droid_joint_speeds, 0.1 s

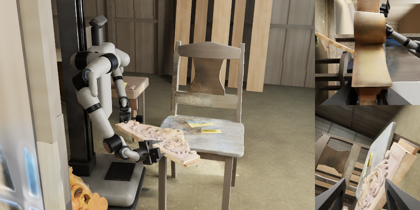R joints -3 91 -42 -85 120 10 -78, 358 -413 113, 76 66 0, 25 -29 -93, 53. L joints 32 83 -37 -123 84 11 -54, 110 56 9, 23 -97 2, 0 2 100, 22. Camera 479 -1818 827, -9 93 -34, 100 10 0

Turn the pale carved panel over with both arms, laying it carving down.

[0.00, 0.00, 0.00, 0.00, 0.00, 0.00, 0.00, 0.40, -0.23, 0.00, 0.17, 0.19, -0.10, 0.45, -0.28, 1.00]
